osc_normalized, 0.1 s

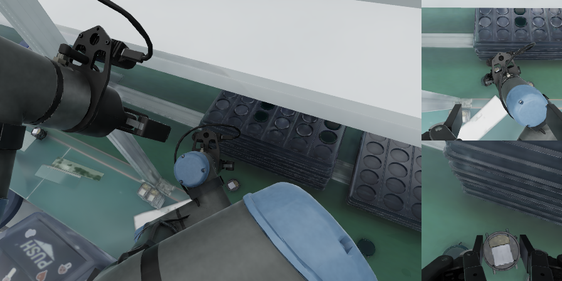R 515 138 58, 46 17 -87, 36 -93 1, 42. L 373 147 456, 45 1 -89, 2 -100 0, 88. Camera 207 -141 833, 41 36 -84, 47 -87 -15

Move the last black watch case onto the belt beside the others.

[-0.017, -0.162, 0.000, -0.003, 0.002, 0.007, 0.95, 0.000, 0.000, 0.000, 0.000, 0.000, 0.000, -1.00]
